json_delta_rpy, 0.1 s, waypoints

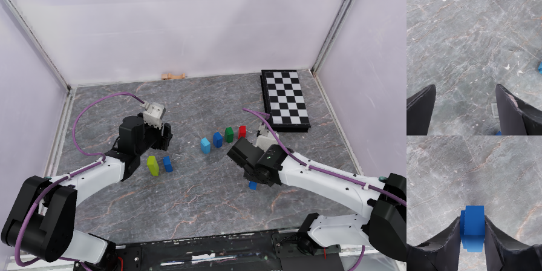R 216 -177 83, 52 -22 -82, -37 -93 1, 23. L 389 124 111, 79 -43 -43, -49 -87 -2, 63. Camera -100 9 843, 53 -3 -85, -9 -100 -2

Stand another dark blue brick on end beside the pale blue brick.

{"right": {"position": {"x": 45.3, "y": 89.8, "z": 28.5}, "rotation": {"roll": -4.6, "pitch": -19.1, "yaw": 15.6}, "grip": 0.15}, "left": {"position": {"x": 22.4, "y": 29.1, "z": 20.2}, "rotation": {"roll": -0.9, "pitch": -0.1, "yaw": 8.9}, "grip": 0.76}}
